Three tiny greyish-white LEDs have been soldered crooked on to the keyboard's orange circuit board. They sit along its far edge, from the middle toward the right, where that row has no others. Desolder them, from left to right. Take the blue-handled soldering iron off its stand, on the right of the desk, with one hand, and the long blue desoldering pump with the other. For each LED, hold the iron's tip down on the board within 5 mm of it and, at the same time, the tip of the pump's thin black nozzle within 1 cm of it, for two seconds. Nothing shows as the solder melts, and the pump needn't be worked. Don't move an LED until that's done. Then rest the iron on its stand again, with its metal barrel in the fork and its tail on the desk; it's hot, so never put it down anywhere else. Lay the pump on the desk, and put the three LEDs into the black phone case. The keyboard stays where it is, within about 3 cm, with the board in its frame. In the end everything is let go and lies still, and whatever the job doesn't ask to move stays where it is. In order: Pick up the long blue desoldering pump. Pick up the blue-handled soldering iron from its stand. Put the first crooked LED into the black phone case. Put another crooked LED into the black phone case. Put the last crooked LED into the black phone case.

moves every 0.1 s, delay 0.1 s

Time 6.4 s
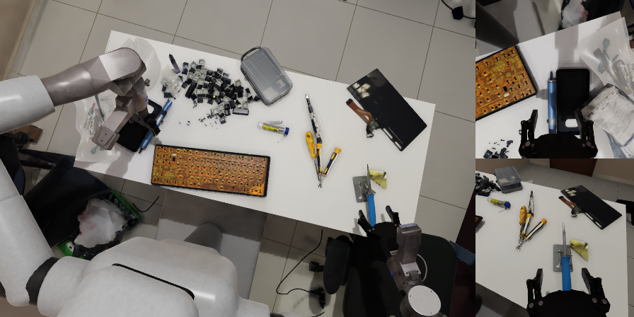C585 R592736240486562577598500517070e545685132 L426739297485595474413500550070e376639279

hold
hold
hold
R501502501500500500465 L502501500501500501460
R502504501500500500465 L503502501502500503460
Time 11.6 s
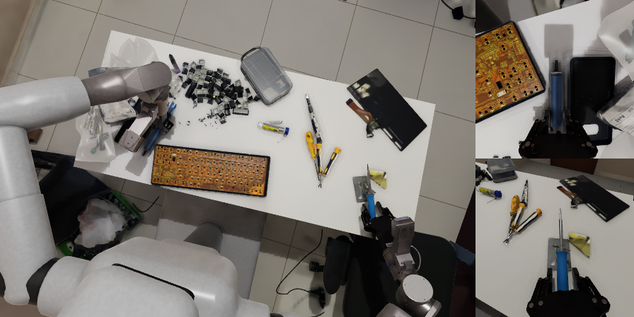C585 R595749243485562577598500519036e549689136 L433755299480595476414494550026e389645284

hold
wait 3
R500500500500500500464 L499500501500500500474
R500500500500500500464 L499500500500500500474
R500500500500500500478 L500500500500500500481
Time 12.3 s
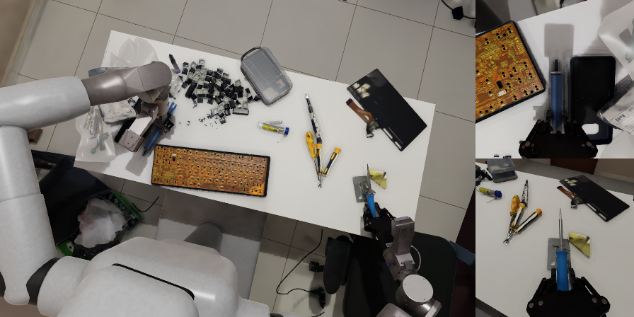C585 R595749243485562577598500519022e549689136 L434754299480595477414495550019e389645284

R500500500500500500481 L500500500500500500481
R500500500500500500481 L500500500500500500481
R500500500500500500481
R500498500 L500498500
R500496499 L500496500
R500491498 L501490500
R499486496 L500485501500499500490
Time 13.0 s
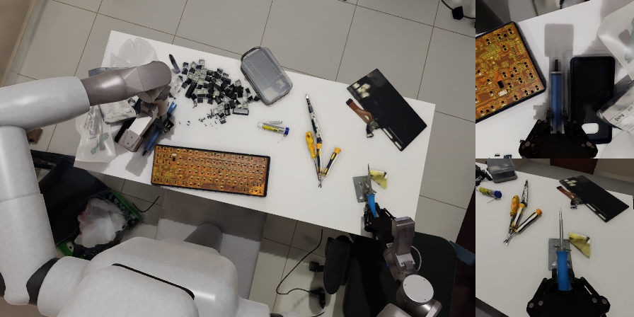C585 R595748243486563577598500518019e548689136 L434753299480595476414495550019e389644284

R493483497498498500490 L503481501502496499490
R487483499497496500490 L505480501503493498490
R476485504494493499490 L508484500504490497490
R468488506492492499490 L510488500506487497490
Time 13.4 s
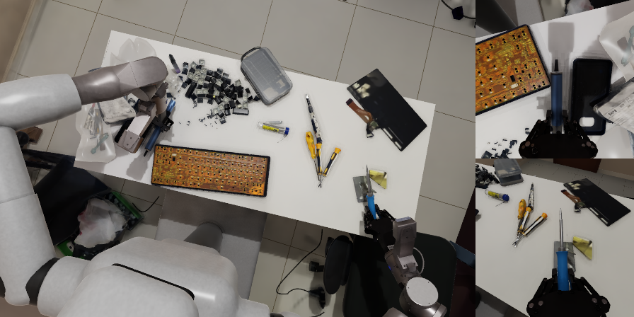C585 R592743242484564575598501521019e548687134 L435747299483596477411495545019e387640283

R477491505495494499490 L506492499504492498490
R477495505494493499490 L506494498503493498490
R470496507492492499490 L509495499505489497490
R468495509493491500490 L509495498504489497490
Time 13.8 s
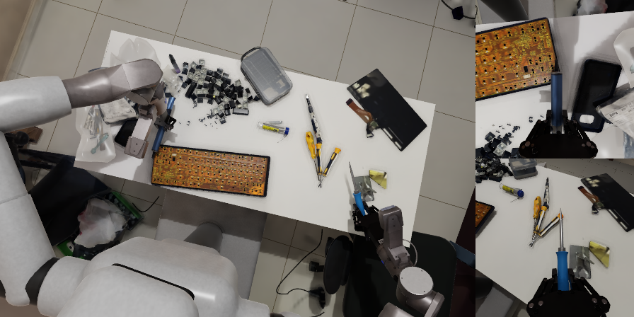C585 R581740244478573565595502530019e552683133 L439744299491598482404496529019e383636281

R468496508493491500490 L510494498504489497490
R465496509491491499490 L512493499505488497490
R467496509492491499490 L511493498505490497490
R468495509493491499490 L510494498505489497490
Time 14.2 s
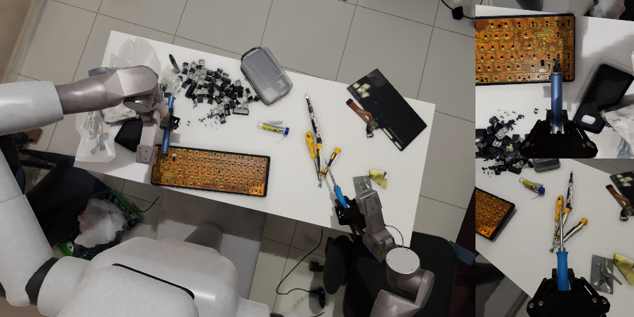C585 R568738247471580553591506540019e559679137 L443742298497599488401498512019e380635280

R467495509492491499490 L511494498505488496490
R469495510493492499490 L510494498504490496490
R469495510493492499490 L511493498504489497490
R466495510492491499490 L512493498505488497490
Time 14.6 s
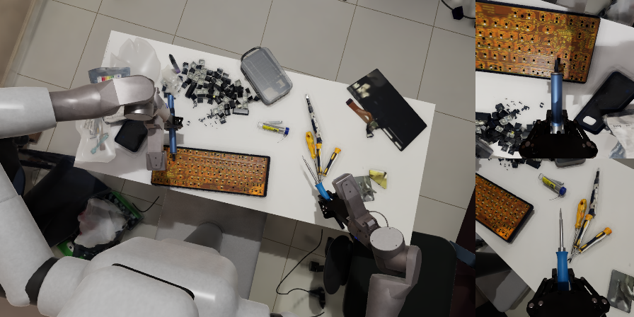C585 R555737250467586540587511549019e569677144 L447740298503600495400503495019e377634278

R469494509494491499490 L511494498504490497490
R469494509494491499490 L510494497504489496490
R467495510492491499490 L512493498505488496490
R471494510493491499490 L511494497504490497490
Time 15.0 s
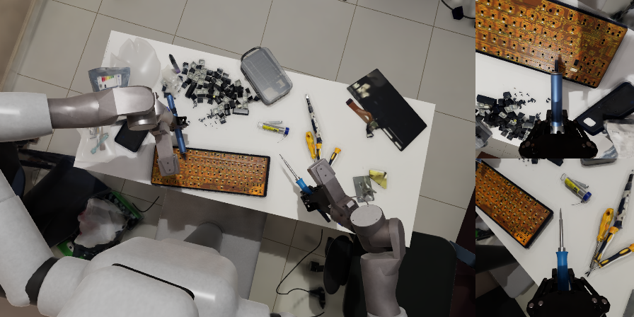C585 R542736253464590526581517556019e579674157 L452738297507600503403508478019e376633278

R472494511493491498490 L511494498504490497490
R470494512492491498490e516495553 L512494498505488496490
R473492513494491498490e515487551 L511495497505490497490
R471491515494491498490e515472560 L510495496504490497490
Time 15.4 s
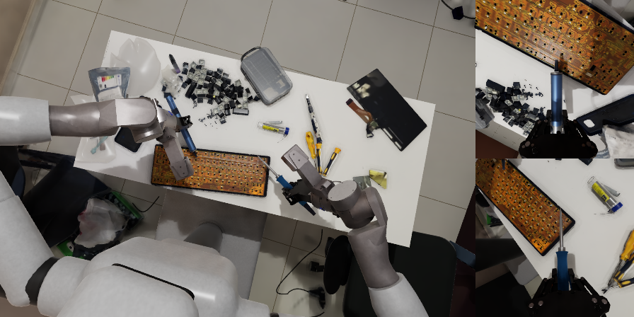C585 R531736254462592512575523562019e586672173 L456736298510599511407514465019e376633278

R468491514492490498490e513461570 L512495496504488496490
R470492513491491497490e508457571 L511496496504490497490
R470493514490490496490e502455577 L510497495503492498490
R473493514490490494490e497455576 L509498496503492498490
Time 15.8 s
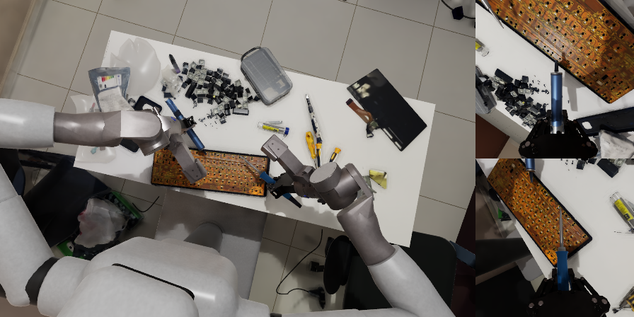C585 R519734257459591502568529567019e589666189 L459734297512597519415520451019e377634278

R479494514492491493490e492458569 L508499497503493498490e504509503
R489495512495493493490e492465550 L506500497502496498490e502508502
R494498511498495496490 L505502497501497498490
R492501506498497499490 L504503498501497499490
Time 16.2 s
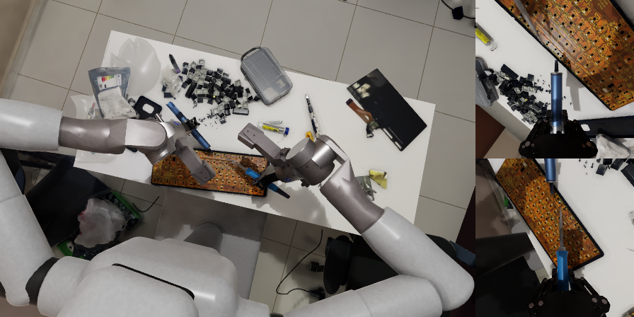C585 R510733261464592487562534571019e587654213 L462734297513596525421525444019e379637280

R490502503498498500490 L503504498501497500490
R492502501498498500490e494488515 L503503498
R495504501e496485512 L502505498
R501505502 L501506499500499499490
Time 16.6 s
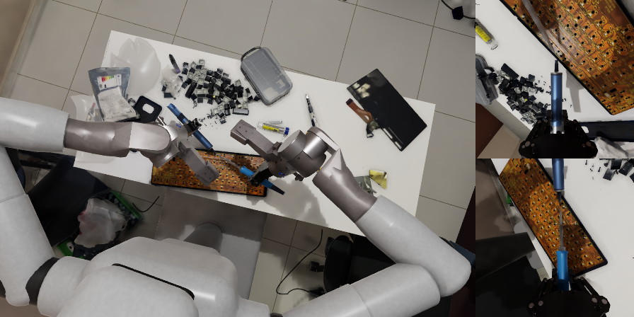C585 R506733262464592484560536571019e584652218 L463735296512596527423526441019e381638281

R500505501 L500507500
R500505500 L499506500
R499505499e497487506 L499505501
R499503498e497486505 L500503501
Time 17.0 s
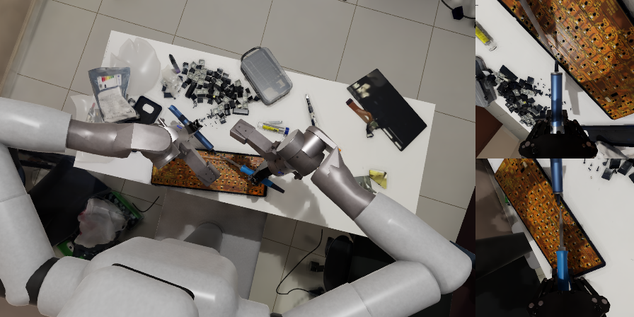C585 R506736262465592484560535572019e584650220 L464737296513595527424527441019e381640281

R503500500
hold
hold
hold
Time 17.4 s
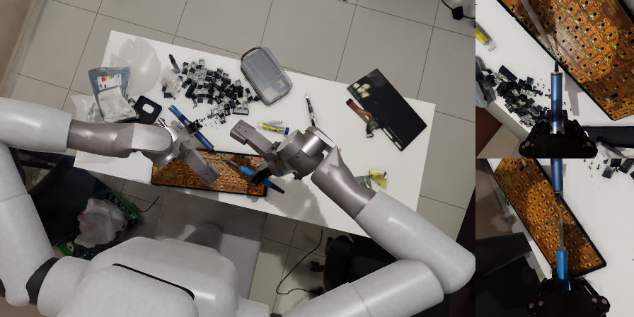C585 R506736262465592484560535572019e583647221 L464738296513595527424527441019e381640281

R499501500 L499501500
R499503500 L500502500
R500504500 L500503500
R500504499e496488506 L500502501
R500504499e495485507 L500502501
R503503502 L500502500
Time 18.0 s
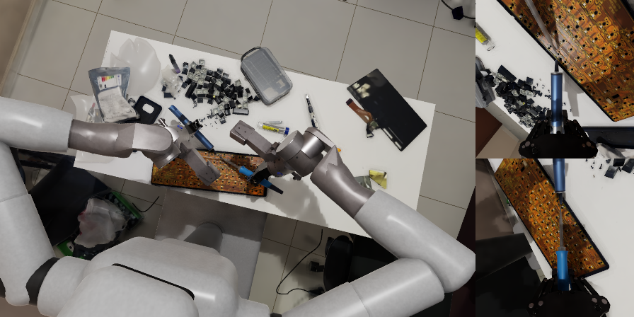C585 R505737262464592483560536572019e583645222 L464739296512595527424527441019e381641281

R501502502 L500503499
R500502501 L500503500
R500503500e496491505 L500502500
R500503499e496489506 L501502500
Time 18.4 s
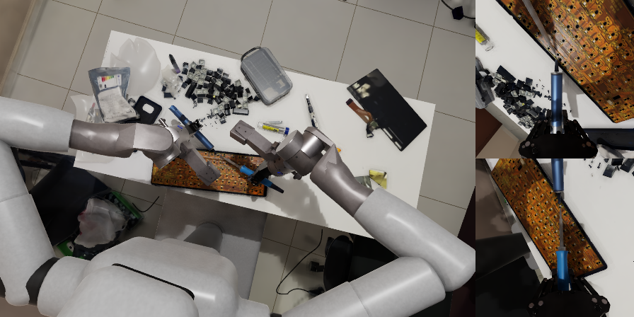C585 R506739262465592484560536572019e582643224 L463740296512595527424527441019e381641281

R502502501 L501502500
R501502501 L500502500
hold
Re498496503
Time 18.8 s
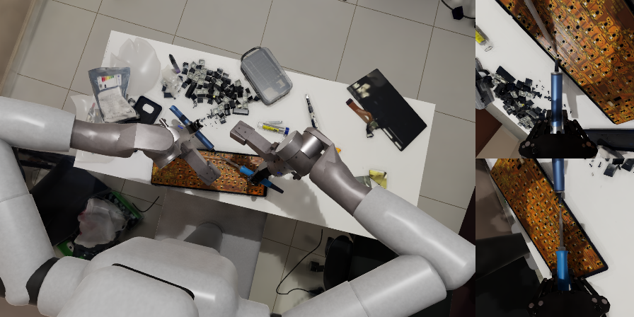C585 R506739263465592484560535572019e581640225 L464740296512595527424527441019e382642281

Re498496503
hold
hold
hold
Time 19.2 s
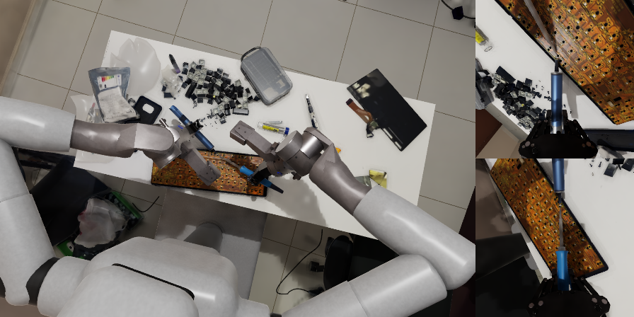C585 R506739262465592484560535572019e580640225 L464740296512595527424527441019e382642281

hold
hold
hold
hold
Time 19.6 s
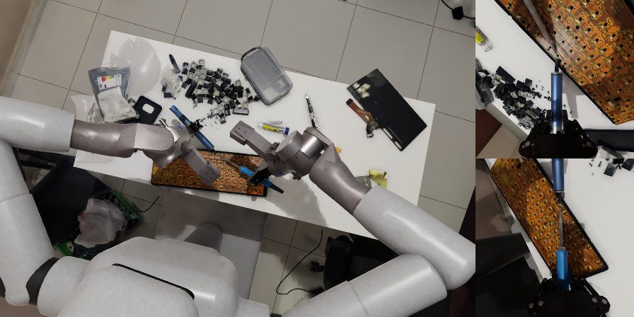C585 R506739262465592484560535572019e580640225 L464740296512595527424527441019e382642281

hold
hold
hold
hold
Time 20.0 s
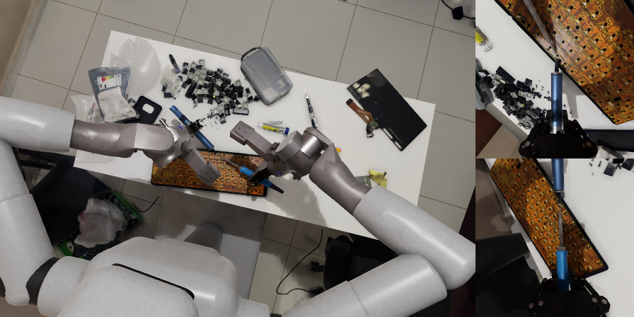C585 R506739262465592484560535572019e580639225 L464740296512595527424527441019e382642281

hold
hold
hold
hold
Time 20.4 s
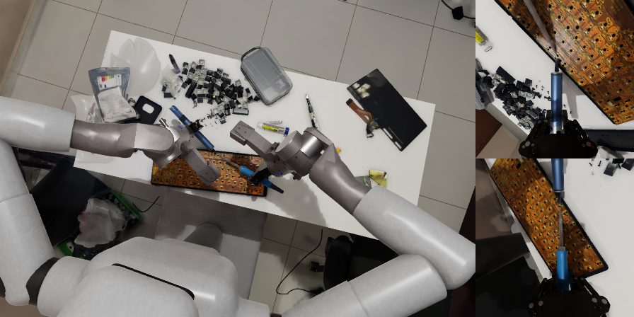C585 R506740262465592484560535572019e580639225 L464740296512595527424527441019e382642281

hold
hold
hold
hold
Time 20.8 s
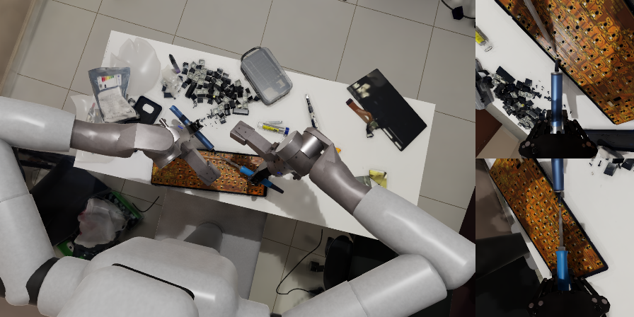C585 R506740262465592484560535572019e580639225 L464740296512595527424527441019e382642281

hold
hold
hold
hold
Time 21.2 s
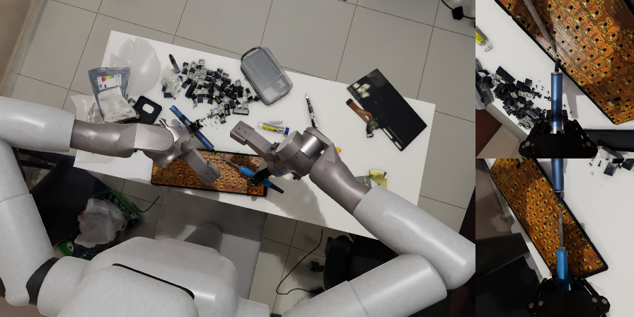C585 R506740262465592484560535572019e580639225 L464740296512595527424527441019e382642281

R500498500 L500499500
R500496500 L500497500500501499490
R500495500501499500490 L500494500
R499494499 L501493501501501499490
R501495498 L505495500
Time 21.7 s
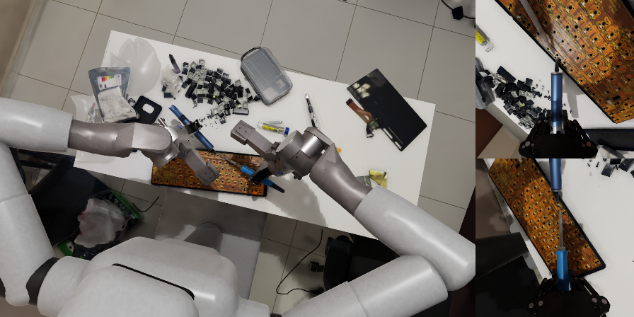C585 R507739263466593484560534572019e581639225 L463739296513595527424527441019e381641281

R504497499 L508497499
R509498499e502494494 L514497498
R513498499 L517499497
R515498500 L519499497499499501490
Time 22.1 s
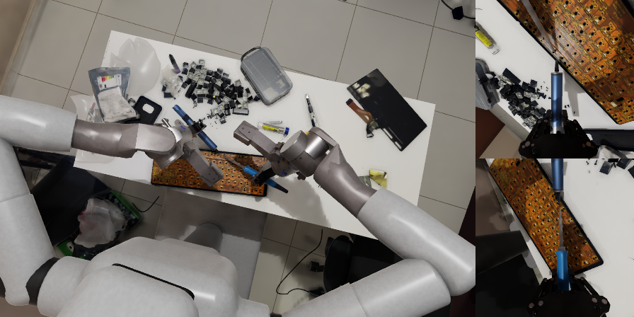C585 R510738263466593484559534573019e581637223 L467738296514595528424528442019e384641282

R513498500499501501490 L516499497
R508498500 L513498498
R507499500 L509500498
R506499499 L508500498
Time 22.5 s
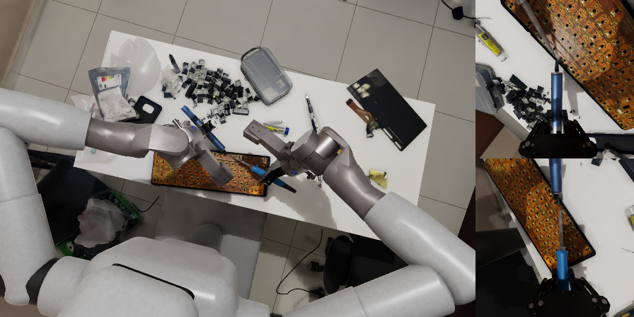C585 R515738263466593484560535572019e583636221 L472738296513595527424527441019e389642284

R506499499 L507500498
R505498500 L507500498
R504500500e503507495 L504502498
R504502500e503508496 L502504499
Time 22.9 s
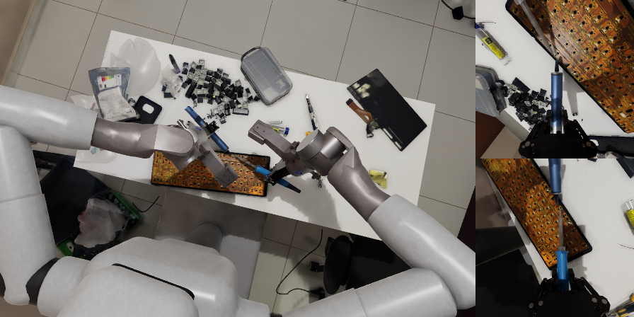C585 R518738263466593484560535572019e583636219 L475738295513595527424527441019e392642284

R500502498 L501504499
R498501499 L501504499
R498500499 L500502499
R498499499 L500501500
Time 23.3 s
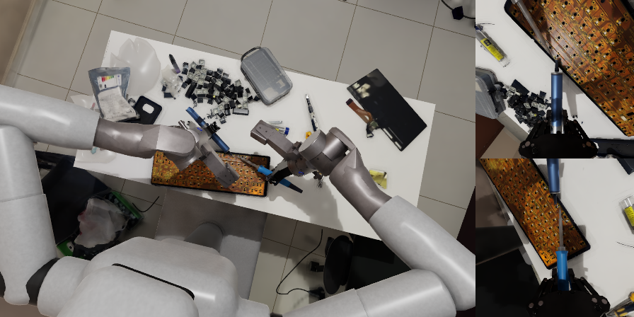C585 R519739263466593484560535572019e584638218 L476740295513595527424527441019e393643284

R498499499
R498499499
R498499500
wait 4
R500501499
R499502499
R500503499 L500501500
R500503500
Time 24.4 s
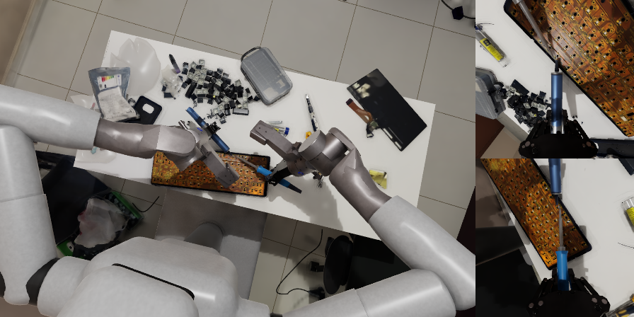C585 R518739263465592484560535572019e584638218 L476740295513595527424527441019e393644285

R501503501 L500501500
R501503501 L500501500
R501502500
hold
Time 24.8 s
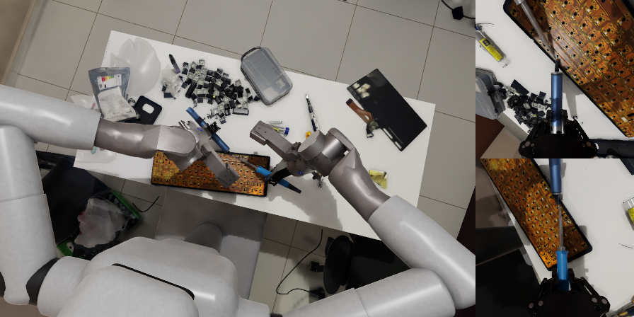C585 R518740263465592484560536572019e584639218 L476740295513595527424527441019e393644285

hold
hold
hold
hold
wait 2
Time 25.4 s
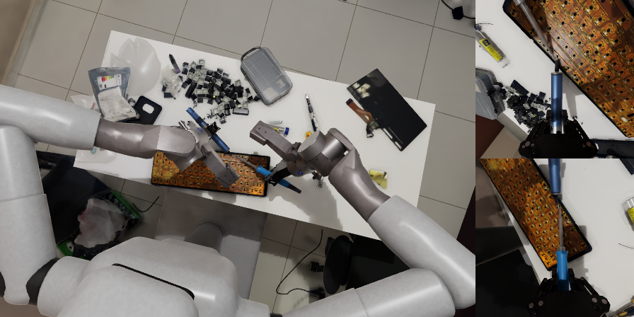C585 R518740263465592484560535572019e584639218 L476741295513595527424527441019e393644285

hold
hold
hold
hold
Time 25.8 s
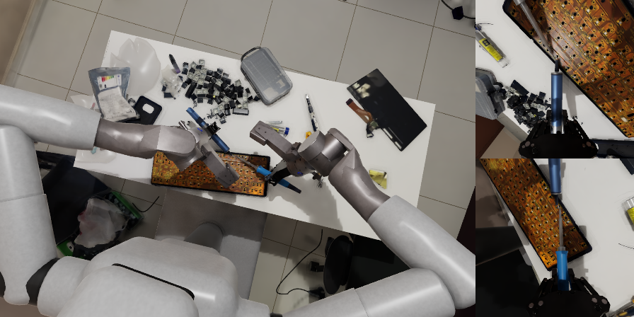C585 R518740263465592484560535572019e584639218 L476741295513595527424527441019e393644285

hold
hold
hold
hold
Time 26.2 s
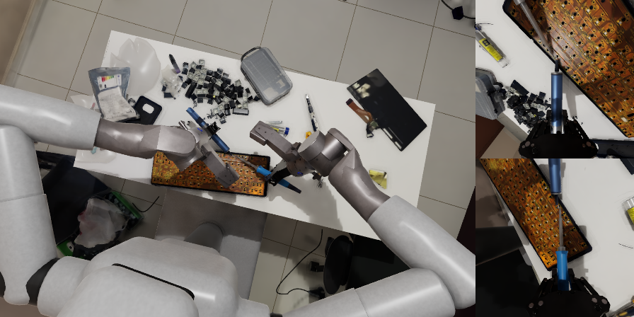C585 R518740263465592484560535572019e584639218 L476741295513595527424527441019e393644285

hold
hold
hold
hold
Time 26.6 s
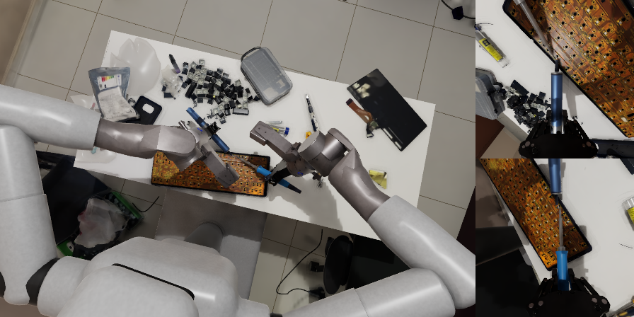C585 R518740263465592484560535572019e584639218 L476741295513595527424527441019e393644285

hold
hold
hold
hold
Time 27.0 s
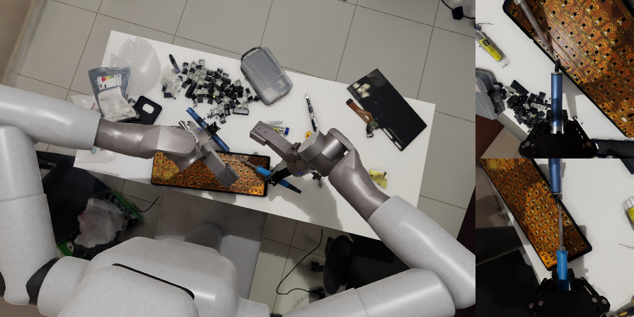C585 R518740263465592484560535572019e584639218 L476741295513595527424527441019e393644285

hold
R500499501
R500498501
R500496501
R500495501
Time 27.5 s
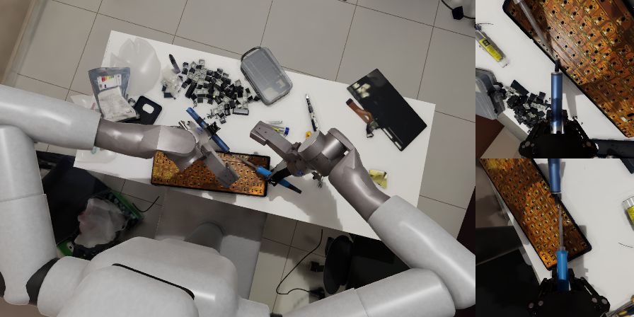C585 R519740263466592484560535572019e584639218 L476741295513595527424527441019e393644285

R499498499
R499501498
R499502499
R498502500
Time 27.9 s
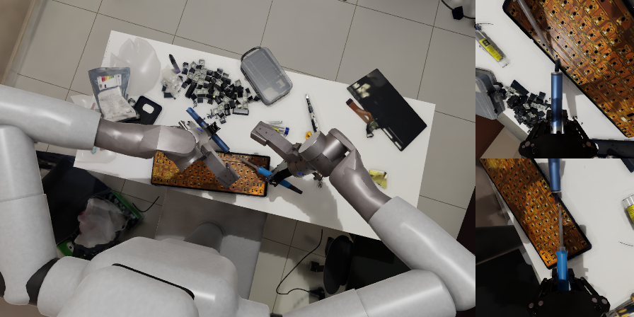C585 R519739262466592484560535572019e584638218 L476741295513595527424527441019e393644285

R498501500
R499501501
R499502501
R499502501
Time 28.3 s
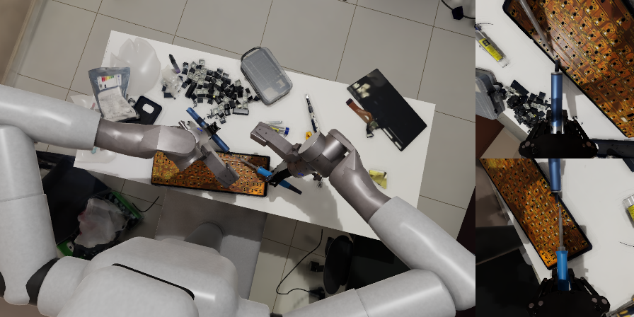C585 R519740262465592484560535572019e584639218 L476741295513595527424527441019e393644285

R499502500
R499502501e501506500
Re501506500
hold
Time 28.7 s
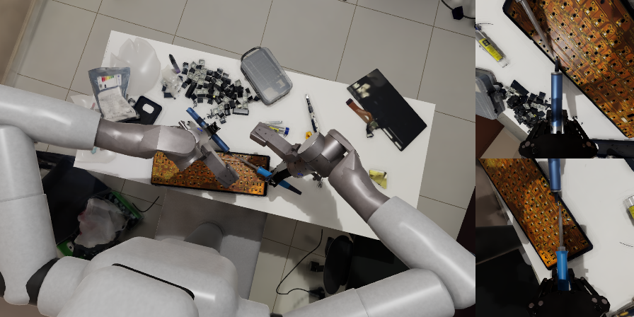C585 R519741262466592484560535572019e584640218 L476741295513595527424527441019e393644285

hold
hold
hold
hold
hold
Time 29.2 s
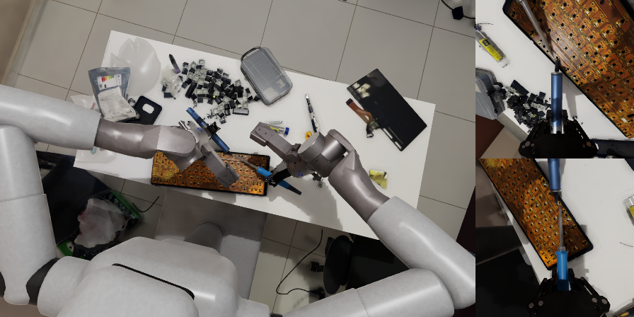C585 R519741262465592484560535572019e584640218 L476741295513595527424527441019e393644285

hold
hold
hold
hold
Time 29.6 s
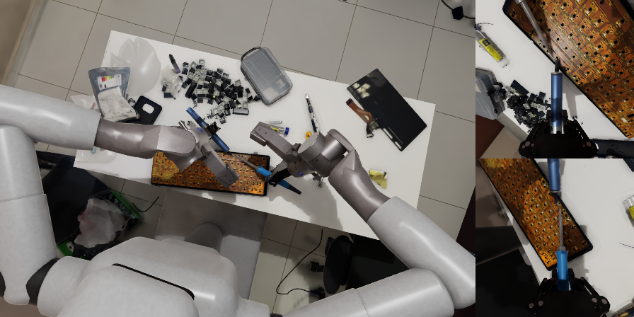C585 R519741262465592484560535572019e584640218 L476741295513595527424527441019e393644285

hold
hold
hold
hold
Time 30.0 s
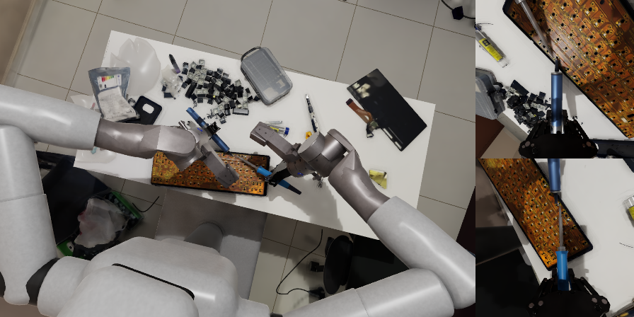C585 R519741262465592484560535572019e584640218 L476741295513595527424527441019e393644285

hold
hold
hold
hold
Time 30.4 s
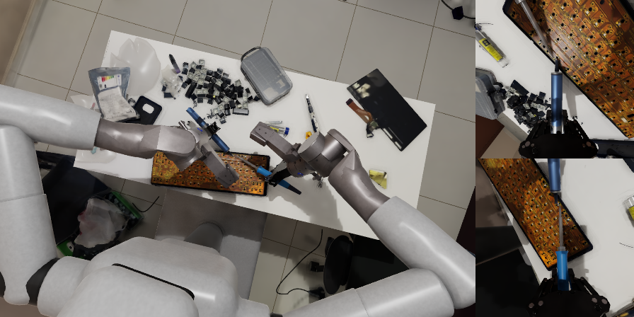C585 R519741262465592484560535572019e584640218 L476741295513595527424527441019e393644285

hold
hold
hold
hold
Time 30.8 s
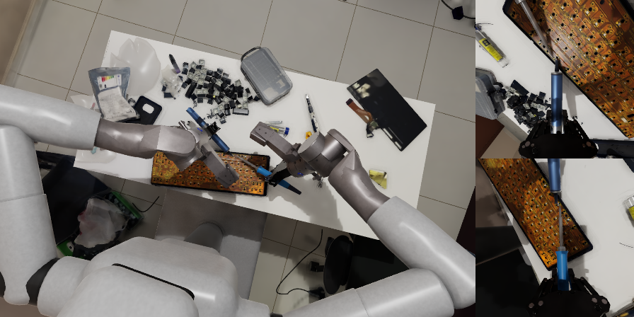C585 R519741262465592484560535572019e584640218 L476741295513595527424527441019e393644285

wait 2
R500499500
R500498500 L500500501
R501497500
R501496500
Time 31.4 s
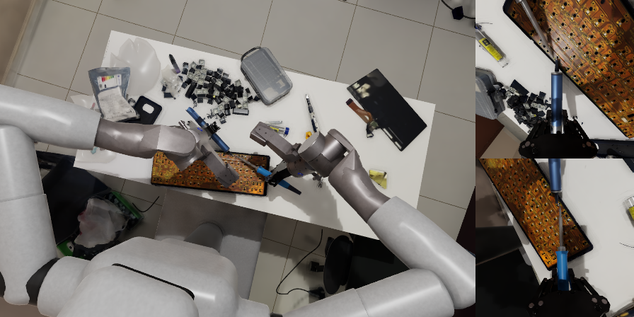C585 R518740262465592484560535572019e585640218 L476741295513595527424527441019e393644285

R500499500
R498502500 L499500500
R498503500
R499503500 L499500501
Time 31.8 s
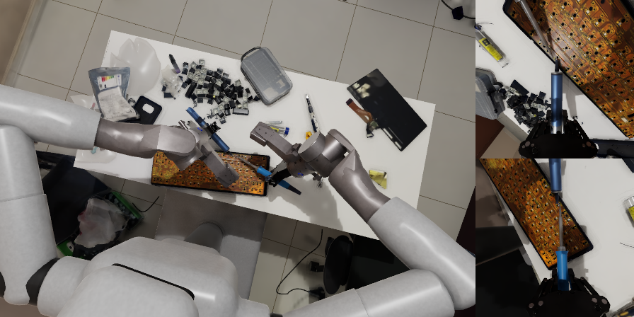C585 R518740262465592484560535572019e585640217 L476741295513595527424527441019e393644285

R500502501
R501502501
R501503501
R501503500
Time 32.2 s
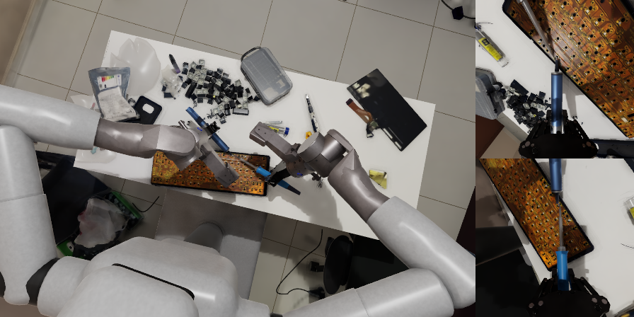C585 R518741262465592484560536572019e584641218 L475741295513595527424527441019e393644285

R501503500
R501502500
hold
hold
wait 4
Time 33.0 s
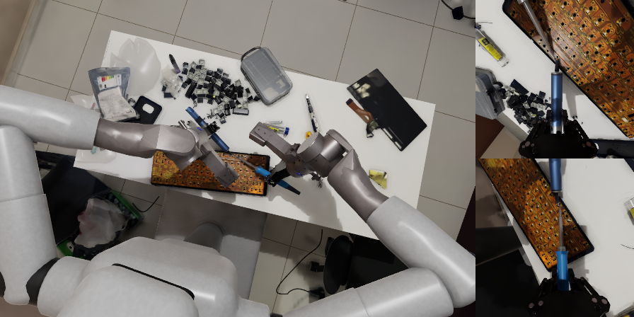C585 R518741262465592484559535572019e584641218 L475741295513595527424527441019e393644284

hold
hold
hold
hold
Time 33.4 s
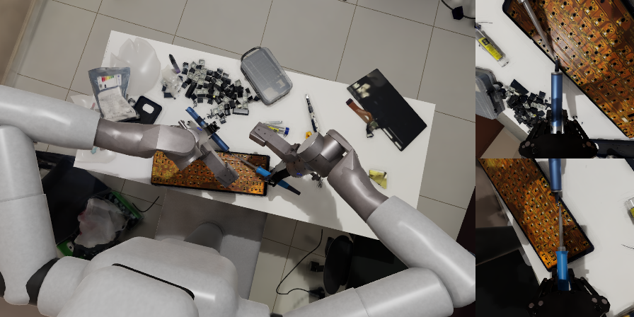C585 R518742262465592484560535572019e584641218 L475741295513595527424527441019e393644284

hold
hold
hold
hold
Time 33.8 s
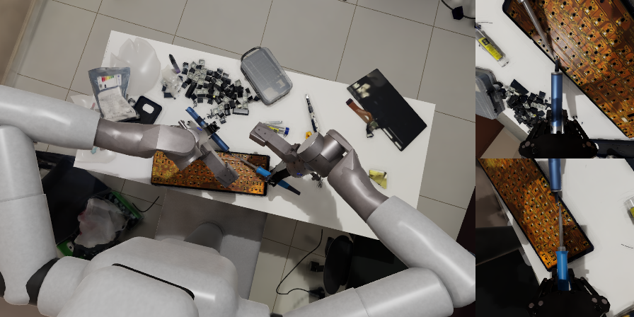C585 R518742262465592484560535572019e584641218 L475741295513595527424527441019e393644284

hold
hold
hold
hold
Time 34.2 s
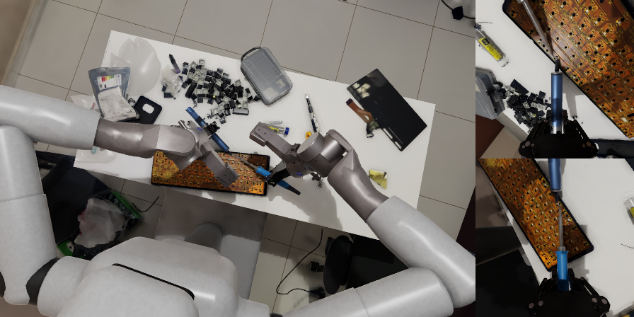C585 R518742262465592484560535572019e584641218 L475741295513595527424527441019e393644284

hold
hold
hold
hold
